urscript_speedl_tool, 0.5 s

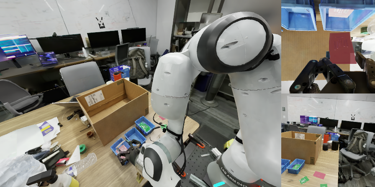R -140 601 312, -69 35 64, -68 0 -73, 57. Camera 738, -3 59 81, 100 5 0

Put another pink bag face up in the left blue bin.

speedl(in_tool([0.050, -0.001, 0.029, 0.00, 0.00, 0.00]), a=5)
rq_move(199)
